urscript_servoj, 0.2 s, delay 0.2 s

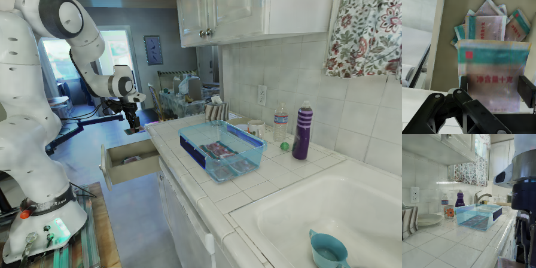R joints -22 12 67 -135 -12 146 47, 368 389 68, 2 13 -99, -12 98 13, 64. Camera 156 -695 438, 47 79 -38, 84 -53 -7
servoj([-0.3834, 0.2124, 1.1609, -2.3616, -0.2105, 2.5548, 0.8151])
rq_move(69)

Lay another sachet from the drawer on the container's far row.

servoj([-0.5396, 0.1887, 1.2183, -2.2822, -0.1970, 2.4113, 0.2947])
rq_move(97)
